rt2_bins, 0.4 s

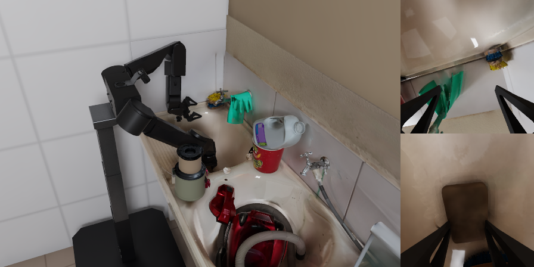R 438 53 20, 2 17 -99, 98 -18 -1, 59. L 450 226 331, 94 0 -34, 10 95 29, 99. Camera -212 -1445 1393, 31 76 -56, 93 -38 0

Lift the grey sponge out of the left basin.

0 136 126 141 127 126 137 210 128 128 128 128 128 128 2
